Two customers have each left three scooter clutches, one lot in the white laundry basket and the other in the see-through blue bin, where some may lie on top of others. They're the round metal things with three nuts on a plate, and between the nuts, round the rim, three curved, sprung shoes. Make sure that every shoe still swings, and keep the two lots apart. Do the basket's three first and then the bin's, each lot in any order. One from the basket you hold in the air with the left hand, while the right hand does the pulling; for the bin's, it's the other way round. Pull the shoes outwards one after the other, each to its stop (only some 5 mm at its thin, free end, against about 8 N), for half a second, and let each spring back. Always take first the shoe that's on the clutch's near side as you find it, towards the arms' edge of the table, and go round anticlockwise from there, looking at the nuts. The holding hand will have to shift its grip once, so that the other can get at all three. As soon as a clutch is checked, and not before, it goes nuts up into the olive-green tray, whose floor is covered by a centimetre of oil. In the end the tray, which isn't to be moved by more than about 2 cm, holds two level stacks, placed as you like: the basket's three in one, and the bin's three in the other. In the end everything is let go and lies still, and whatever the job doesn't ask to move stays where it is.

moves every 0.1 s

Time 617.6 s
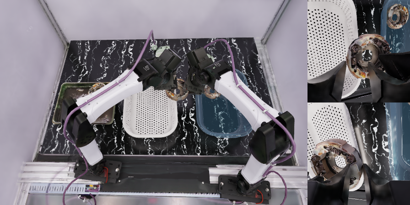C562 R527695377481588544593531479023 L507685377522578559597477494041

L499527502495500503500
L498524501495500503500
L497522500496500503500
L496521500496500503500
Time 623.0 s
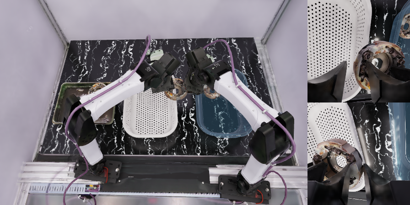C562 R525695377480587545591533477024 L502691380511580559597478511039

R502502497499497498490 L514502495497519499500
R502502497499497498490 L516506489493519499500
R501502498499497499490 L515510488488519496500
R500501499500497499490 L515513488484519493500
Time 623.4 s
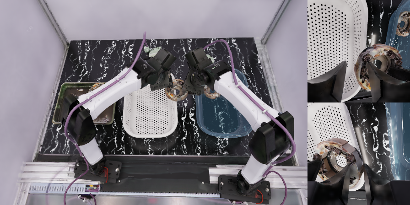C562 R526695376481588544592531477024 L502691381518582555596474507040

L515513488485519495500
L515514487484519494500
L516517486483520494500
L517519484485519496500
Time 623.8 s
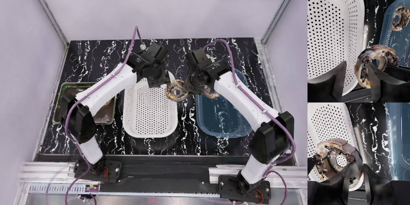C562 R526695376481588544593530479024 L501691383528585545593465508040

L517518482488518499500
L518515481492517501500
R498499501 L516514482494517502500
R498499501 L516515484494516502500
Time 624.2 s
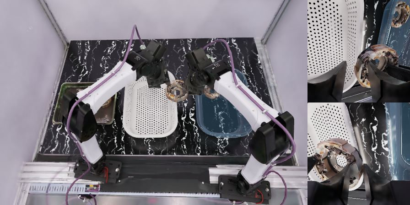C562 R526695376481588543593530479024 L502691383530586541593463507040

R498499501 L515515485495516502500
R498499502 L513514486495514502500
R497498503 L509511487496511502500
R495497505502500503490 L506509489498508502500
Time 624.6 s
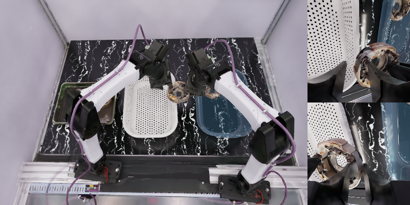C562 R528696375483589541593528478024 L505694381534587535593464500040

R494496507503500503490 L503507492498505502500
R495497506503500502490 L499503496
R498499503 L497498501
L497497503
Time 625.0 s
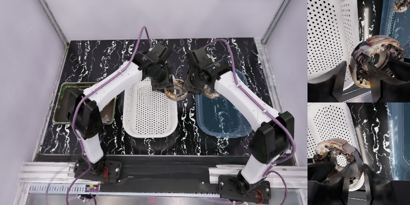C562 R526695377480587544592532479024 L506696379534589532594466496040

R502501499 L497497503
R502501499 L497497503
R502501499 L498497503
R502501499 L498497502
R502501499 L499497501
R502501499 L499497501
R502501499 L499497501
R502501499 L499498501
R501501498 L499498501
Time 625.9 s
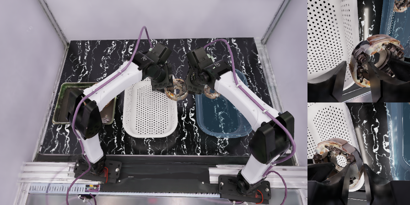C562 R526695377480587544592532479024 L506696379534589532594465496040

R501501498 L499498501
R501501498
R501501498
R501501498
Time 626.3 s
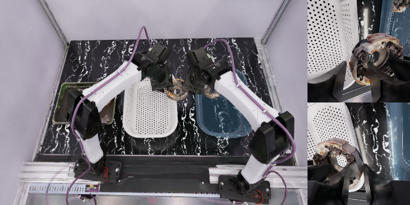C562 R526695377480587545592532479024 L506695378534588532594465496040

R501501498
hold
hold
hold
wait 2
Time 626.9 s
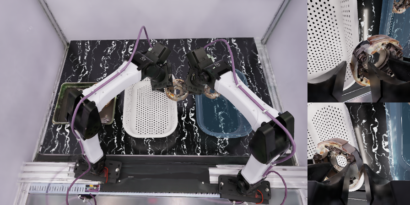C562 R527695377481588544593531478024 L506695379534588533594465497040

L500500500500501500460
L500500501500502500460
L500500501500502500474
L501500501500501499475
R502506498498500499490 L504493502501501497475
R504513496496500497490 L506487502502502495475
R504513496496500497518 L506487503502501495490
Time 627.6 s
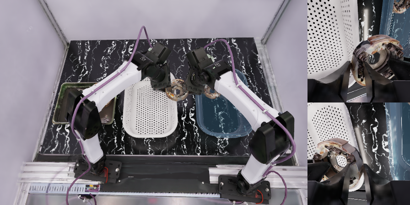C562 R527695377481588544593531478024 L506695379534588533594465497025

R504513496496500496518 L506486503502501495490
R505509496496500496517 L506487503502501495490
R509509493494499494500 L510484504503502494490
R514501491493499493500 L514482506505502492490
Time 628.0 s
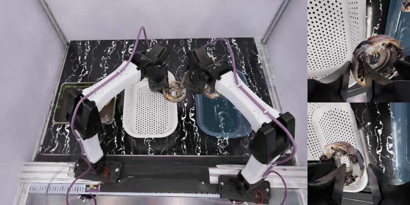C562 R525692378477585547591536479041 L503697378530590531595469499025

R517492491492499492500 L515480507505502491490
R532497496490498488500 L509481507505500491490
R545508500488498484500 L501481506505497492490
R556525504485498481500 L492482505505496492490
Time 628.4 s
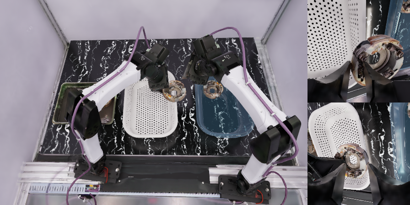C562 R529680383477581553590538481041 L502697379530590531595469499025

R558537506482496480500 L485482503505495493490
R555542506481495480500 L481478501505494493490
R543541500482494483500 L489473502507496492490
R541541499483494484500 L487473502507496492490
